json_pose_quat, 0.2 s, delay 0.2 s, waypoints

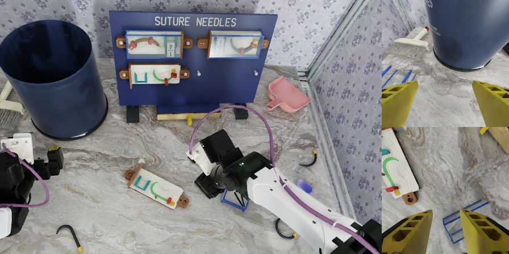R 293 -147 81, 32 9 -94, 66 -74 15, 45. L 377 329 61, 88 7 -48, 9 -100 1, 93. Camera -1 2 841, 51 -11 -85, -4 -99 11
{"right": {"position": [0.293, -0.147, 0.081], "rotation": [0.016, 0.916, 0.363, 0.170], "gripper": 0.045}, "left": {"position": [0.377, 0.329, 0.061], "rotation": [0.016, -0.859, -0.040, -0.511], "gripper": 0.093}}

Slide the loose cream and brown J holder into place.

{"right": {"position": [0.253, -0.094, 0.068], "rotation": [0.005, 0.868, 0.496, 0.016], "gripper": 0.044}}
